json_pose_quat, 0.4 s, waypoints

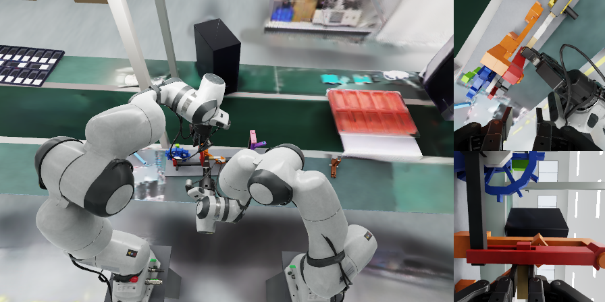R 473 101 124, 100 8 -1, 1 1 100, 16. L 442 131 282, -15 21 -97, -77 -64 -2, 33. Camera -132 6 1185, 53 0 -85, 4 -100 2
{"right": {"position": [0.473, 0.101, 0.124], "rotation": [0.482, 0.479, 0.523, 0.514], "gripper": 0.016}, "left": {"position": [0.442, 0.131, 0.282], "rotation": [0.064, -0.899, 0.419, 0.113], "gripper": 0.033}}

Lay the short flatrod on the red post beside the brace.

{"right": {"position": [0.475, 0.099, 0.124], "rotation": [0.484, 0.478, 0.522, 0.514], "gripper": 0.000}}
